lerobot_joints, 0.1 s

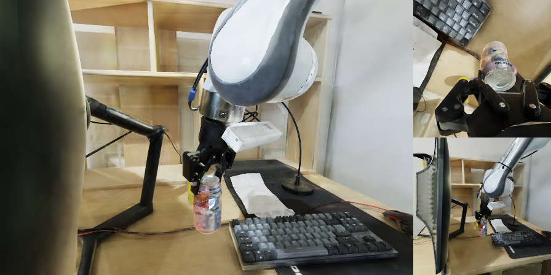R joints 17 14 14 -131 -10 160 6, 508 316 159, 22 13 -97, -53 85 0, 65. Camera 129 380 339, 97 -17 -16, -17 -99 0
{"j1.pos": 17.2, "j2.pos": 14.3, "j3.pos": 14.0, "j4.pos": -131.0, "j5.pos": -9.6, "j6.pos": 159.9, "j7.pos": 5.6, "grip.pos": 73}

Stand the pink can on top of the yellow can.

{"j1.pos": 15.9, "j2.pos": 14.6, "j3.pos": 14.1, "j4.pos": -123.4, "j5.pos": -7.5, "j6.pos": 152.7, "j7.pos": 3.8, "grip.pos": 73}
